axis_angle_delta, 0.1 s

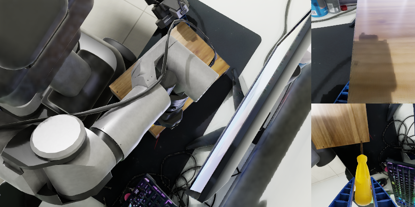R 300 -2 267, -8 -23 -97, 92 -39 2, 27. L 239 317 16, 86 -24 -45, -27 -96 -1, 13. Camera 385 -123 1209, -10 16 -98, 85 52 0

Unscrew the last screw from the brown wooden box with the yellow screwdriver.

right position: -0.1 0.0 -0.1; rotation: 0.00 0.01 1.00 5.0; gripper: 0.0
left position: 0.0 0.0 0.0; rotation: -0.02 -0.55 0.84 0.1; gripper: 0.0
